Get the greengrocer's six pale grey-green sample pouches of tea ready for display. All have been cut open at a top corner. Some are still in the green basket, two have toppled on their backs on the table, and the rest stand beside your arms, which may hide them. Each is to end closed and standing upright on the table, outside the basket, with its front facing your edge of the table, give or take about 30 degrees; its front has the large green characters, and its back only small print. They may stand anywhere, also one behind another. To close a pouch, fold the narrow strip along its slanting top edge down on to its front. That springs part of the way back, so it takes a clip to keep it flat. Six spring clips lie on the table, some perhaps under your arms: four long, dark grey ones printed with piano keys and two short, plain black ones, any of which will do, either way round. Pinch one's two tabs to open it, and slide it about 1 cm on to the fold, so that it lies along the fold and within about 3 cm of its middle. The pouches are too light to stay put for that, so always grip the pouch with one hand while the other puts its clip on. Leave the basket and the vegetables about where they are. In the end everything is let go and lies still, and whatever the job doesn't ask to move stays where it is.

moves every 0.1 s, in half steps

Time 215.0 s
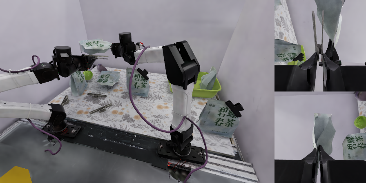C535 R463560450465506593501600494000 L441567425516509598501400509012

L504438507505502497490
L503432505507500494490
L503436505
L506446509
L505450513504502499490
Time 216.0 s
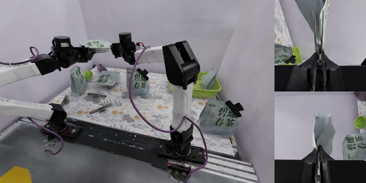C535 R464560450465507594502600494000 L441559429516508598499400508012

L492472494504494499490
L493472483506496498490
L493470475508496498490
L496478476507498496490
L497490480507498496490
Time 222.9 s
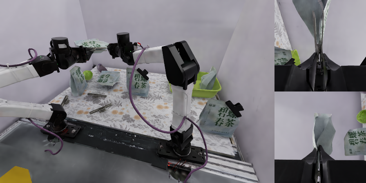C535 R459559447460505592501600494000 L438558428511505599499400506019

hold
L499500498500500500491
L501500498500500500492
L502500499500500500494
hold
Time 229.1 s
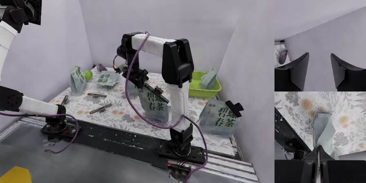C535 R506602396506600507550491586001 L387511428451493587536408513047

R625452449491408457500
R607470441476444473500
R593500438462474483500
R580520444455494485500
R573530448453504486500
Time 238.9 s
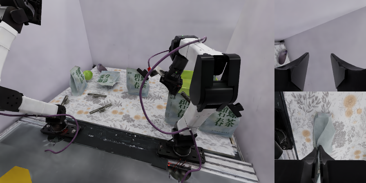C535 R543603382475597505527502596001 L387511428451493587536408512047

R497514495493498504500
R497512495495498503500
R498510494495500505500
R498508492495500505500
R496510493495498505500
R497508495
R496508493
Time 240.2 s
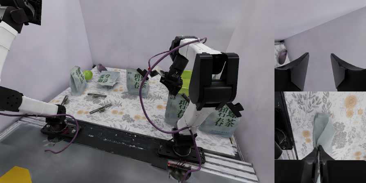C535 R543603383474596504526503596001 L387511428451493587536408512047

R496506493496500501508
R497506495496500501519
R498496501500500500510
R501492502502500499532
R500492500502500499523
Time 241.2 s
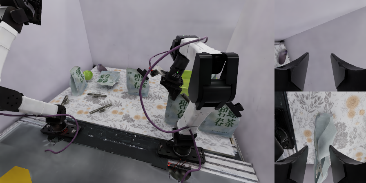C535 R543602382472596503525504597043 L387511428451493587536408512047

R518426497521500501500
R510414508531502500500
R503408520540506502500
R512410576540522504506
R525414628539538506506
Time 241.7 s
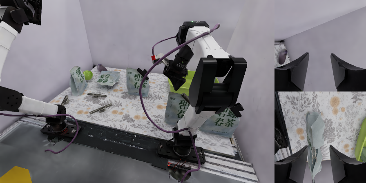C535 R545587387472593522529487595045 L387511428451493587536408512047

R561442668535568514505
R590472687534590520500
R622498673533602524500
R637490658539606523500
R650482645543602524500
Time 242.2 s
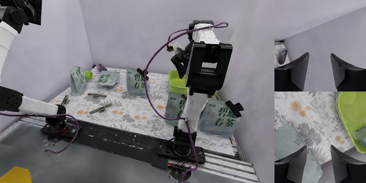C535 R564588413481588544574484565048 L387511428451493587536408512047

R658482638543600524500
R671482623545596523500
R680480612547594521500
R685480592549590520500
R692478578550588518500
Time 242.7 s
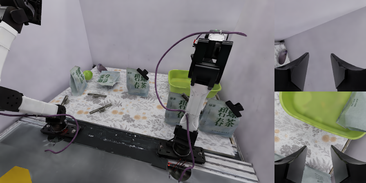C535 R595594429500579562599491510048 L387511428451493587536408512047

R674478558545576513500
R656476544541564508500
R618472533533546502500
R594466527529534499500
R568462522523522494500
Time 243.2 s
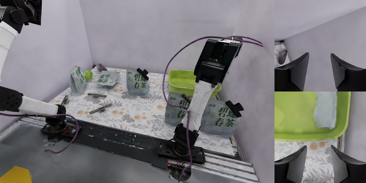C535 R616599431515572567597501478048 L387511428451493587536408512047

R551462520519516493500
R538462519516510492500
R530462521516508490500
R528462521514506490500
R528464520514506490500
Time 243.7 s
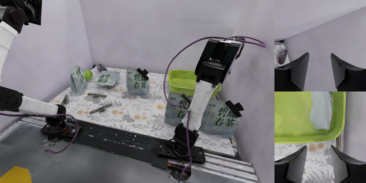C535 R619599431517571568596502474048 L387511428451493587536408512047

R527464518514506490500
R527464518514506490500
R525466516512506491500
R520474511508504492500
R512486507505502495500
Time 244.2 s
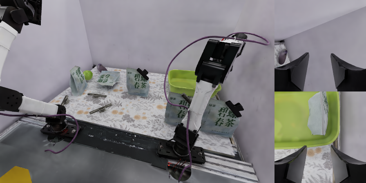C535 R622594434521566572596500472048 L387511428451493587536408512047

R504500501
R501506498
R501508496
R499508496
R498508494
R499508496
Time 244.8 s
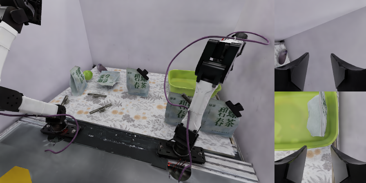C535 R623593434522565573596500472048 L387511428451493587536408512047

R499508496
R499508496
R497506497
R497508497
R497506497
R497506497
R497506497
R497506497
R497504497
hold
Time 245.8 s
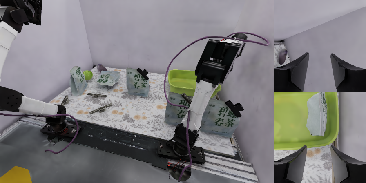C535 R622594434522566572596500471048 L387511428451493587536408512047

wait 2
R509498512500502500500
R519498524502504499500
R528508544
R533514562503504497500
R524514562505502497500
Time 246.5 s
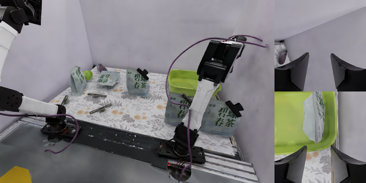C535 R627599437522568570595500470048 L387511428451493587536408512047

R515512558505500497500
R506496548509500494500
R502482547511498493500
R500474539511498493500
R501472535511498493500
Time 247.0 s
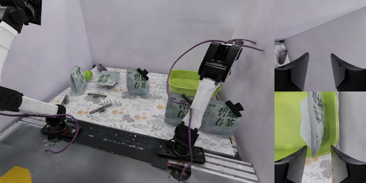C535 R628604441522570568595501469048 L387511428451493587536408512047

R500474531511498493500
R499474529509498494500
R499474529509498494500
R499474529509498494500
R498476525509498494500
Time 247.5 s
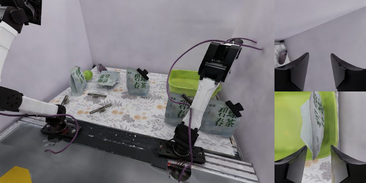C535 R628603443522568570595500470048 L387511428451493587536408512047

R500484516507500496500
R502492508
R502496501
hold
hold
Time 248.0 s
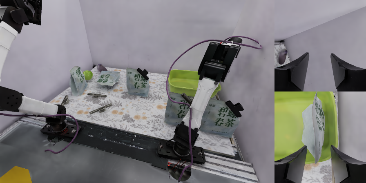C535 R628601445523566572595500469048 L387511428451493587536408512047

hold
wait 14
R499500496498500501460 L513524511487508512500
R499498498500500500460 L529548523473516524500
R494494491495498503463 L554596542453530541500
R488488485489500507492 L579636558438542556500
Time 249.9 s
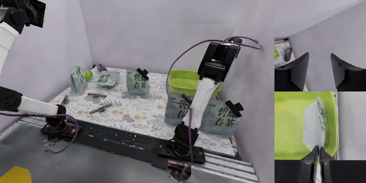C535 R628601445523566571595500469002 L391517430457498590544412519047

R487458483490498509500 L592666561430552564500
R487430483490500509500 L597676553428558566500
R494408491495498503500 L594676533431562568500
R495404497499498502500 L593674517435566567500
R501414496500502500500 L592672496439570566500
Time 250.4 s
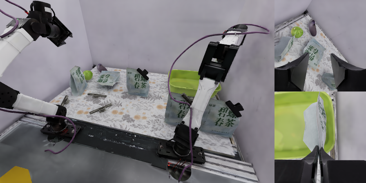C535 R627586444523567571595500469001 L406545439482525595576442529047

R505424495500506500500 L587670483441574565500
R468428490499512498500 L580670467444578564500
R434424486499520496500 L575668455446582564500
R394422476499522496500 L569666439448586563500
R368396469502522493500 L564662427450590561500
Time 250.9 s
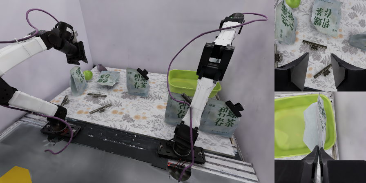C535 R619574444529568567593497463001 L424580433511560580599485498047

R365374449510522491500 L552656414451594556500
R377366435515526488500 L543654404450596552500
R389382417516530492500 L532646394453600548500
R396402411515532494500 L529638389453602543500
R397422405515534500500 L522634389458600536500
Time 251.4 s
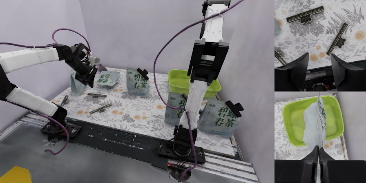C535 R594554435537561570590495456001 L431606417523584549587505452047

R400434402515538502500 L520634394459596532500
R397458399515540510500 L516626419468574521500
R395478399517544516500 L517614448476552512500
R393512408514544523500 L517590479488528503500
R395534422511544528500 L520568497496516499500
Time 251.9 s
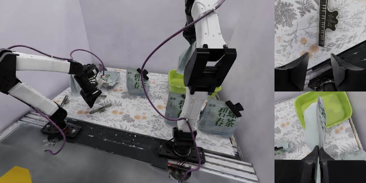C535 R566548417543559568582506443001 L432632401521596518560502420047

R398560442505544528500 L515542502499508496500
R404576459501544527500 L510528499499508496500
R409592470497542521500 L508516498499506496500
R415600475496542518500 L505510497498506499500
R422600471498542509500 L505506497498506499500
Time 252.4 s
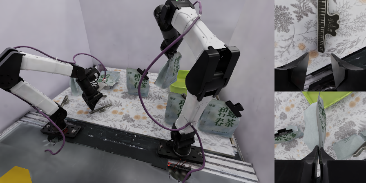C535 R544563410541569559573514433001 L433636402521596518559502419047

R427596467503542503500 L505506495498506499500
R432598462507540494500 L505504497498506499500
R435602459509538485500 L505504497497506497500
R446594458508528477500 L503504497
R456584460511518472500 L503502497
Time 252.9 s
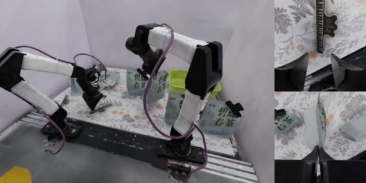C535 R522586400547572552564513424001 L434636401522596516557501418047

R488570476506510467500 L499502496
R510558491499504465500
R531540506495502466500
R537528515494500469500
R537512515497500474500
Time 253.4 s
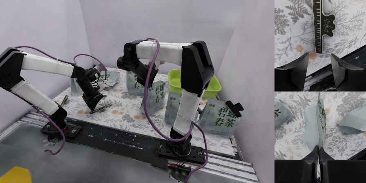C535 R519598396554569549564504423001 L434637401523596515556500417047

R537502515498502476500
R534498512500502475500
R531496508498500476500
R531494506500500477500
R531494506500500477500
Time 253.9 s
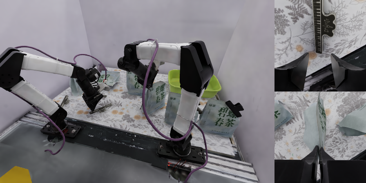C535 R520599397554569548564504423001 L434637401523596515556500417047

R531492506500500477500
R528494505499500480500
R525494502498500484500
R518492499499498488500
R512494497498498494500
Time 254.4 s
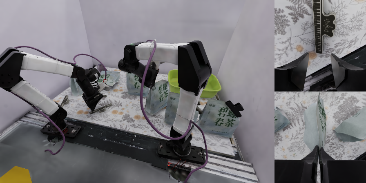C535 R523599398560564548564498423001 L434637401523596515556500417047

R503496497
hold
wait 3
R494504502
R493508504500500508500
R493518506500500508500
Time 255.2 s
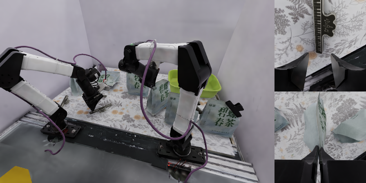C535 R524599398561563548564496423001 L434637401523596515556500417047

R493526506500500508500
R493528506501500510500
R491526504503500510500
R493520504503502512500
R492516502501502510500
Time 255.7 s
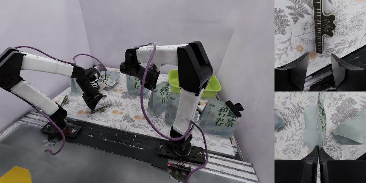C535 R526602398562563548564495424000 L434637401523596515556500417047

R490516503501502510514
R490514503500502508508
R488514503500502508519
R486508504501500510509
R488508503501502510532
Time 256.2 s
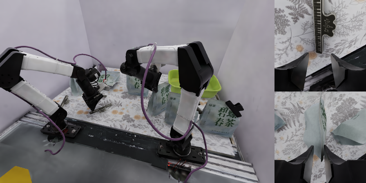C535 R526603398561563548564496423022 L434637401523596515556500417047

R490506501501502510523
R488502493503504510517
R484496488507506511500
R476486479512506513500
R472474472516506514500
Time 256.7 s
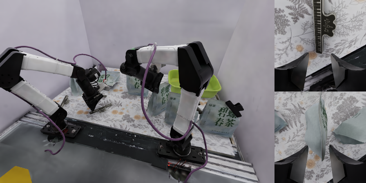C535 R525603398561563548563499422042 L434637401523596515556500417047

R458462468517500516500
R451452470519498518500
R461458479517498516500
R478470485511500512500
R494482491506504509500
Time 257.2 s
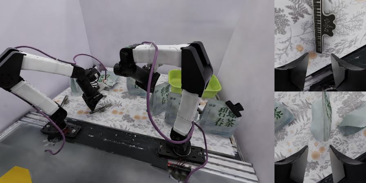C535 R518598394557562554564508424042 L434637401523596515556500417047

R497486495506502507500
R493486496506502507500
R493486496503502505500
R493488498503500505500
R495492497
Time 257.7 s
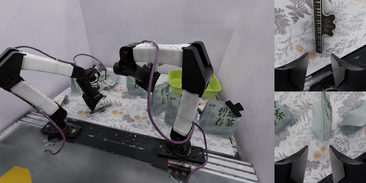C535 R518597394556562555563511423042 L434637401523596515556500417047

hold
hold
hold
R500504500
R500504500
R500504500
R500504500
R500504500
R500504500
R500504500
R500504500
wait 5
R498504501
L501506502
L501512502
L501516504
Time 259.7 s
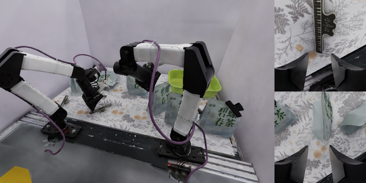C535 R518596393555563555563512423042 L433637400522596515556500417047

L503520505
L509520510
L509518512
L509518512
L509518510
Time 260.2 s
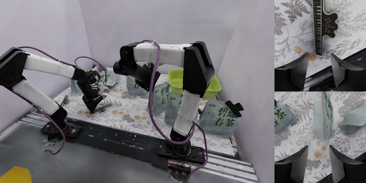C535 R518596394555563555563512423042 L433640400521597514556499417047

L509518510
L511520510
L511518510
L511518512
L511518510
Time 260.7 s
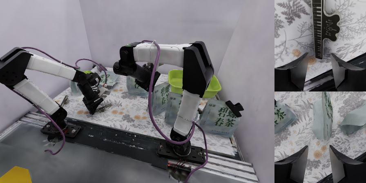C535 R518596394555563555563512423042 L433643400521597514556499417047

L511518510
L509518510
L509516510
L500500500500500500500
hold
L500498500
hold
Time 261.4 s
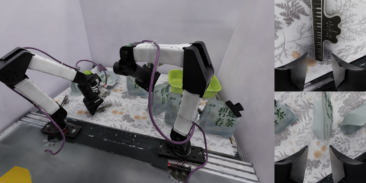C535 R518596394555563555563512423042 L433645400521597514556499417047

L500498500500500500460
L500498500500500500460
L500498500500500500463
L500498500500500500482
L500498500500500500482
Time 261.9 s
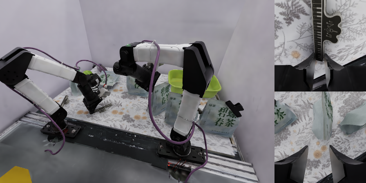C535 R518596394555563555563512423042 L433645400521597513556499417019

L502498501500500500482
L502500501
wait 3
L497494495497500503490
L490486486495500505490
R488494495497494505514 L499462490494498500490
R475490492495486512514 L513436495496494493490
R457472485495476522510 L580406514503488464490
R437454481498466533500 L644390528507484438490
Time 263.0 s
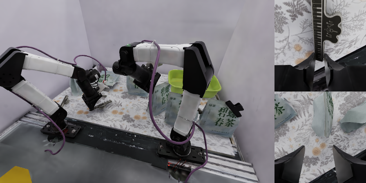C535 R515597392551566555567510426056 L435636401524596515559497419019

R430430477503460543500 L683384520504488420490
R430414477506458548500 L701384509498494414490
R434410476508456546500 L699378493493498411490
R433412474509454543500 L696366484489502412490
R434412476511454543500 L686354468485508413490
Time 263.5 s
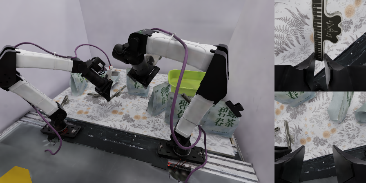C535 R505585387521574564579527444056 L464618401561578516556472422019

R434410478513454542500 L677346458484514415490
R447426493514464538500 L649354453485518425490
R456444507514472531500 L624366451487520435490
R472468518512484524500 L593390459491518449490
R481486522508492516500 L571408465494516460490
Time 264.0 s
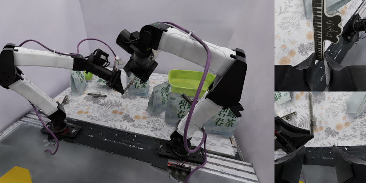C535 R499578385498573569582540460056 L484601394583556505539450423019

R491494521507498511500 L554428476498514469490
R494492516506500509500 L543442483500512475490
R493486512507500511500 L534452487503510479490
R494484510507500511500 L529456490503508481490
R494480510507500511500 L529458490504508482490
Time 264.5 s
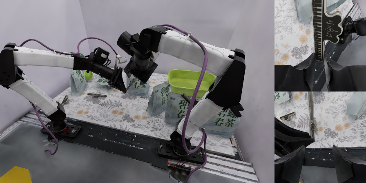C535 R499580386498573568583540460056 L487598392585552503535446423019

R494480510507500511500 L527458491504508482490
R494480508507500511500 L527460491506508482490
R494480508507502511500 L525462493506508484490
R494480508505502511500 L518472497505506486490
R497484505504500507500 L511482501502502493490
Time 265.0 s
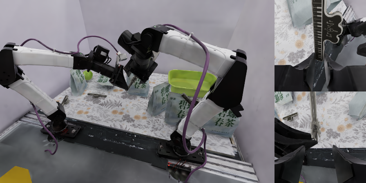C535 R499579387496572570581543461056 L490594391589546500529445421019

R497490505503500505500 L505494503
R496492501
R498496501 L498504501
L496506501
L496504501
L496504501
L496504501
L496504501
L496504501
L496504501
L498504501
L498504501
